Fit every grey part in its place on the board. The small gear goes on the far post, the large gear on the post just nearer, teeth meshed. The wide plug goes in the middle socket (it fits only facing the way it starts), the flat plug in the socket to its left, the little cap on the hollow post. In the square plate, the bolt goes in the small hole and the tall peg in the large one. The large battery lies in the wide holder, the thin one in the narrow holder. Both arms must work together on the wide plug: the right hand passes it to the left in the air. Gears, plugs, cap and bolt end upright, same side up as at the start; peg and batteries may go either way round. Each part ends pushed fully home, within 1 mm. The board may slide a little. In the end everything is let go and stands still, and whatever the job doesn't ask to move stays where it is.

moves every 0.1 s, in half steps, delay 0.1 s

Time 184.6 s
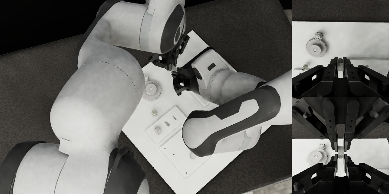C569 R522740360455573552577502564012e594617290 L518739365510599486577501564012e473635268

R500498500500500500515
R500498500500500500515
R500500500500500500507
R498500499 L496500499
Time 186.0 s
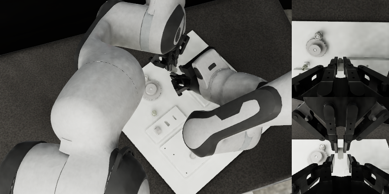C569 R523737360455572553577501564027e596615287 L518739365510599486577501564012e473635267

R615432492 L496492484
R650444507 L496486472499500496490
R656466517495500496500 L491486439500500492490
R644484522 L487486409502502486490
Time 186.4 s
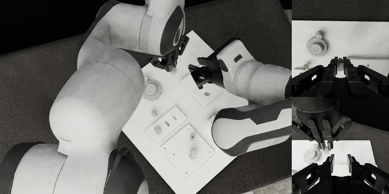C569 R541727362455571554577500564027e607609275 L518738363511598487577500564012e471631265

R604496521 L482496372503502482490
R570500523 L478502343502502480490
R537504523498498506500 L476512343503502482490
R520508525498496506500 L477520353503502484490
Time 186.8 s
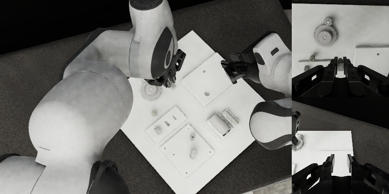C569 R558727364458574553578499562027e618610267 L516740347522597488576491564012e466620258

R506508521500496506500 L482524384504502487490
R502506515501496504500 L490526414503502490490
R500506513501496504500 L499524446504502493490
R501504511 L507522469504502495490
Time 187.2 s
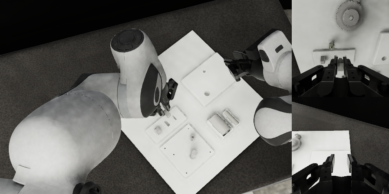C569 R559727365457573553578501562027e620611267 L511746331526596489576487564012e463613252

R501504511 L512516487504504495490
R501504511 L515512498502504494490
R503504509 L517508507502502494490
R502504507 L517508511
